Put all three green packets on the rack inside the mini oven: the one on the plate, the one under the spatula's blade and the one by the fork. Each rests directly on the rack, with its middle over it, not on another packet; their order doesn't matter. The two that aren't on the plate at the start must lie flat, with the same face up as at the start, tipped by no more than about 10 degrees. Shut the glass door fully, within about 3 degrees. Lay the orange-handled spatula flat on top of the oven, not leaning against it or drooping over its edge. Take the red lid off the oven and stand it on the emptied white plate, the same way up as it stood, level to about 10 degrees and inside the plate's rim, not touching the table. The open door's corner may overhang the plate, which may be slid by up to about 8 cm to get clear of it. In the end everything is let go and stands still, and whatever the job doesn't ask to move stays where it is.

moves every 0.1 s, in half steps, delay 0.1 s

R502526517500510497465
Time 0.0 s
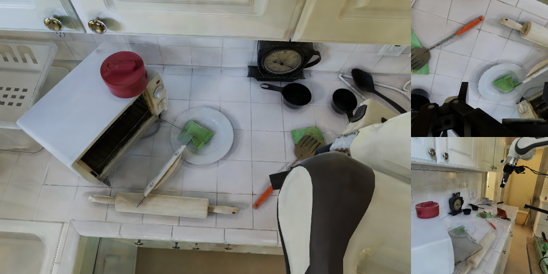C566 R543632289483597519405489471087e520570160

R504550531497520495465
R506574548496528492469
R507564539496524492479
R511568541495526491489
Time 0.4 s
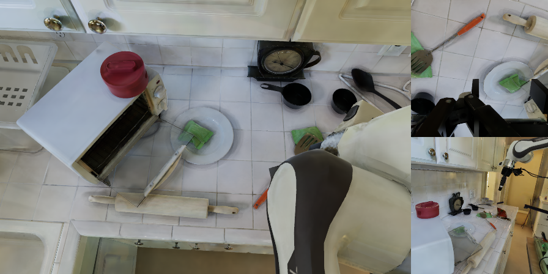C566 R542638293485597520403489479058e519570163

R515568542495530491500
R518574548495534491500
R517558536495526491500
R516562538495526491500
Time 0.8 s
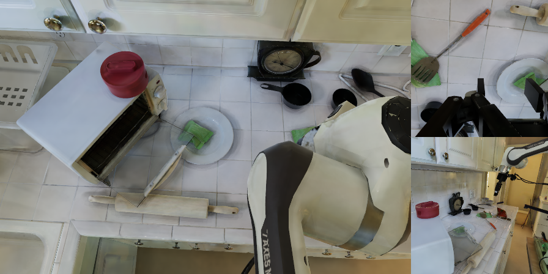C566 R543649300491598519401492494052e518568171

R518566542495530491500
R516574548495534491500
R514558537493526492500
R514566534495528493500
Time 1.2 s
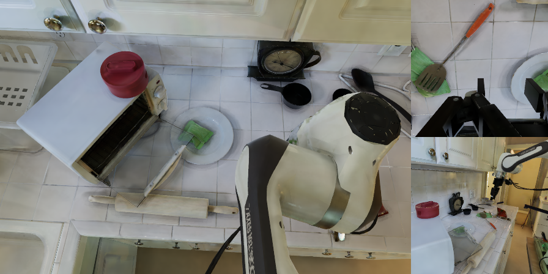C566 R543658305495598517400494506052e517567179

R517570534496532492500
R518566532498534493500
R517578524501538493500
R514586514501544493500
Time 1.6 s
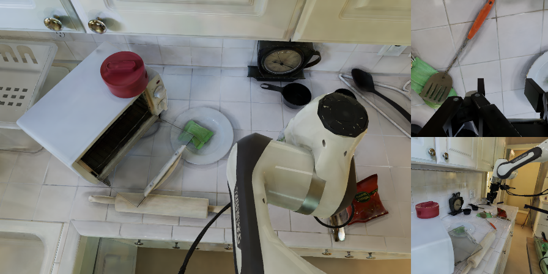C566 R544669310499599515403496524052e516567188

R513568506502536494500
R511570493506538492500
R510570485509542492500
R508570468511544489500
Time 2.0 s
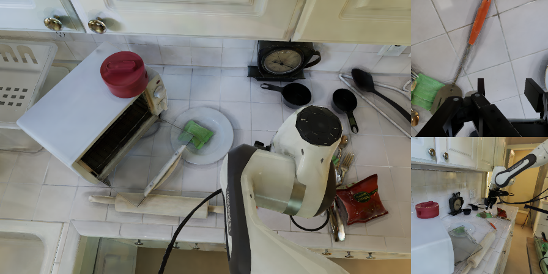C566 R546680311504599516408497540052e516567194

R504564460511542489500
R502552458511536489500
R501538460512530492500
R502524466511524493500
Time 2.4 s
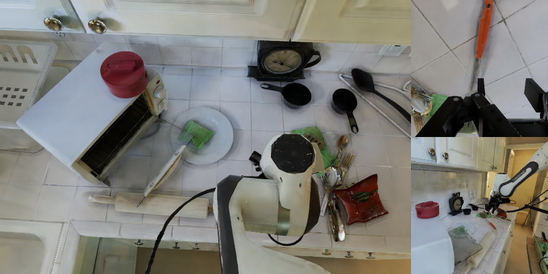C566 R546690306513597519418500557052e515568194

R502514468508520493500
R502506471508516493500
R501502476507512495500
R501500476507512495500
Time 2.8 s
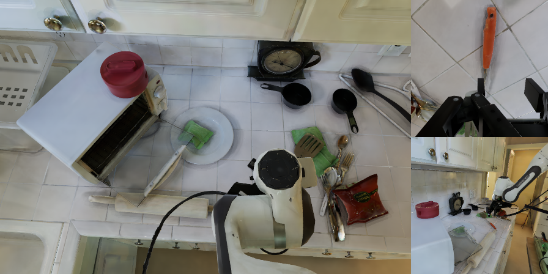C566 R546695303518596520424501565052e515568194

R501500476507510495500
R500502477507510495500
R501498480505508497500
R501496486505506497500
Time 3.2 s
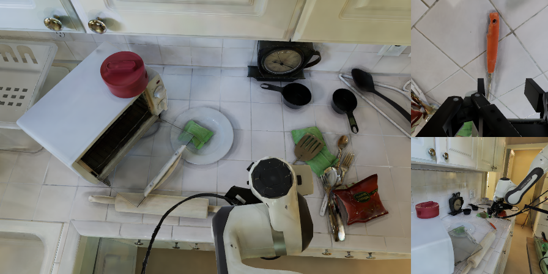C566 R546697300521596520428501569052e515567193

R502490491504504498500
R503490492
R502488494
R502490494
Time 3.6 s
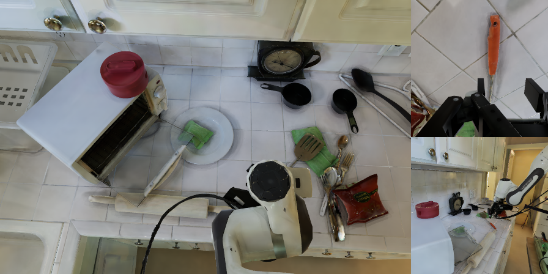C566 R546697300521595521429501570052e515567193

R501490493
R501494493
R501496496
hold
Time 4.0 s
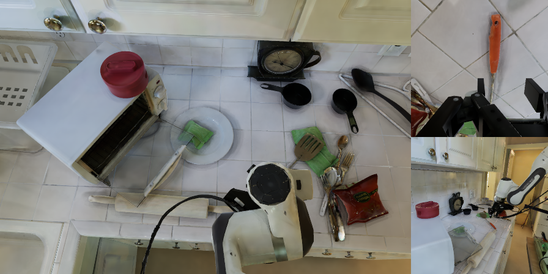C566 R547695299522595522429501570052e514567191

hold
hold
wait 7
R507532508
R512560514500498500500
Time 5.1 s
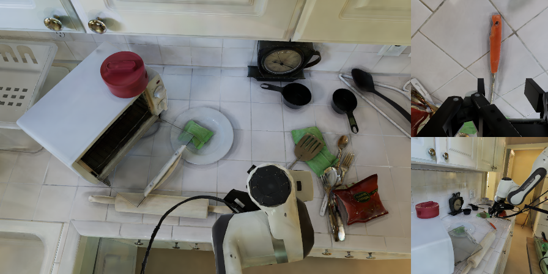C566 R547695299522595522429500570052e515567192

R514566514
R518580516
R521586522
R526586528
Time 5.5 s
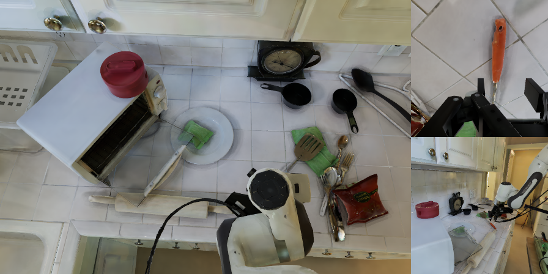C566 R548705299522595522428500569052e517569201

R528586532
R526566528
R521546525
R517524521
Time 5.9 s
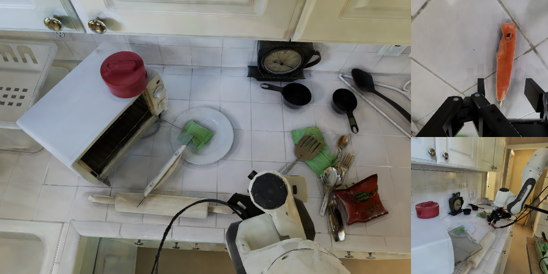C566 R550716302521595522428500569052e519572211

R512508517
R510500513
R500500500500500500500
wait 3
R503498502500502500460
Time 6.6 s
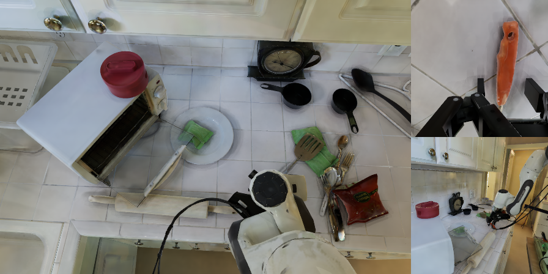C566 R550717302521595522428500569052e520573214

R509494505501502498460
R509490505501502498460
R508494503500502497461
R507496501498502499471
